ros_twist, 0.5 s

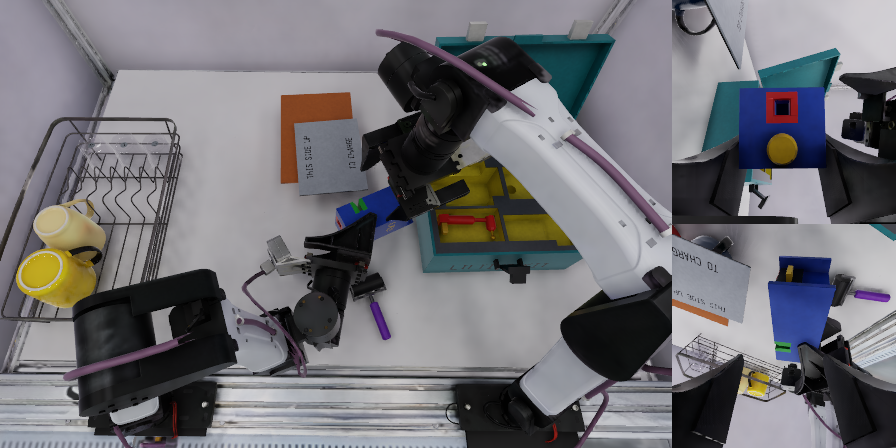R 294 -68 223, 16 11 -98, -89 -42 -19, 82. L 265 -46 151, 98 -18 2, -3 -3 100, 60. Camera -1 0 728, 43 0 -90, 1 -100 0

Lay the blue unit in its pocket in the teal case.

right_twist: {linear: {x: 0.000, y: 0.001, z: 0.000}, angular: {x: 0.01, y: -0.01, z: 0.00}}
right_gripper: {position: 0.082}
left_twist: {linear: {x: 0.000, y: 0.000, z: 0.000}, angular: {x: 0.00, y: 0.00, z: 0.00}}
left_gripper: {position: 0.040}
